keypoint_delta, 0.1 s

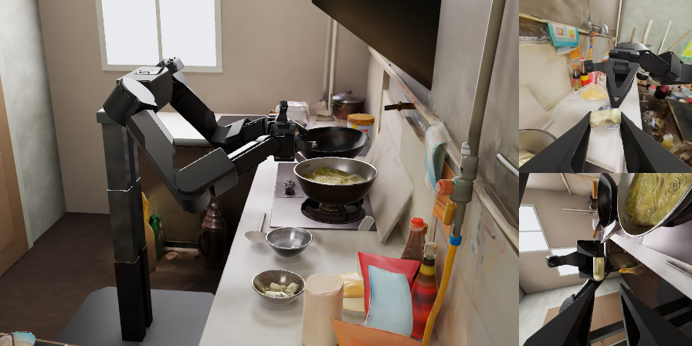R 80 518 1687, 3 28 96, -2 96 -28, 35. L 91 519 1741, 18 12 -98, -98 -6 -19, 40. Camera 830, 0 34 94, 100 0 0

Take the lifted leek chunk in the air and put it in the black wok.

R488498451515519498509524486 L488500549539517503525520518
